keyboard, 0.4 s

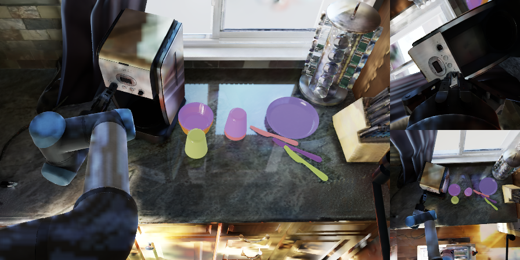R -242 755 681, 32 0 95, -42 90 14, 15. Camera 997, 0 81 58, 100 0 0

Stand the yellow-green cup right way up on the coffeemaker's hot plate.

> a4 r11 s10 k6 l19 z68
